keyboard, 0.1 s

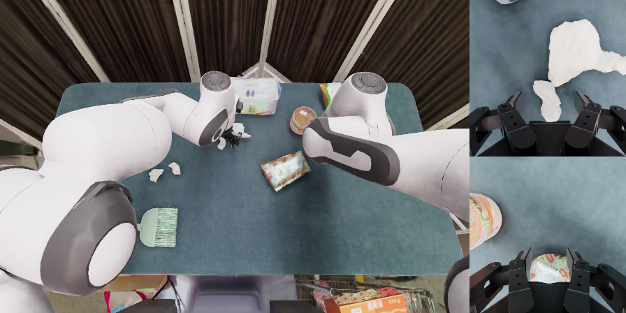R 276 742 332, 0 100 0, 45 0 -89, 45. L -37 808 389, 0 100 0, 93 0 -37, 66. Camera 833, 1 93 38, 100 -1 0

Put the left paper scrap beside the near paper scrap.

R> x1 L> x4
